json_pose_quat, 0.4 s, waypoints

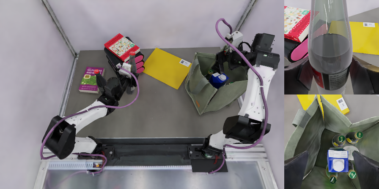R 356 -341 327, 69 40 -60, 51 -86 2, 86. L 378 94 240, 92 -39 -4, -39 -92 -5, 58. Camera -172 13 959, 49 3 -87, 0 -100 -4
{"right": {"position": [0.356, -0.341, 0.327], "rotation": [0.111, -0.861, -0.241, -0.433], "gripper": 0.086}, "left": {"position": [0.378, 0.094, 0.240], "rotation": [0.119, 0.701, -0.161, 0.684], "gripper": 0.058}}

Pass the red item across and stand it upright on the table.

{"right": {"position": [0.350, -0.361, 0.287], "rotation": [0.113, -0.885, -0.240, -0.383]}, "left": {"position": [0.401, 0.139, 0.195], "rotation": [0.034, 0.714, -0.051, 0.697], "gripper": 0.018}}
